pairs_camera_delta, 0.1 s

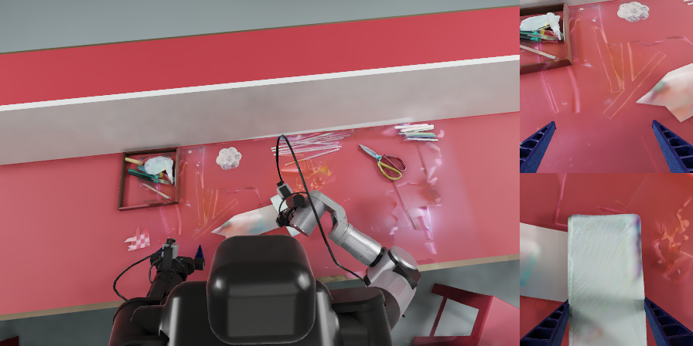R 110 148 1203, -16 8 98, 87 -46 18, 74. L -254 244 1104, 8 -52 85, 100 9 -4, 103. Camera 1230, -1 -37 -93

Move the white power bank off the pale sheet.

R: position x=+36 y=+4 z=-2 rotation rx=+0.5 ry=-0.8 rz=-1.8 grip=-16
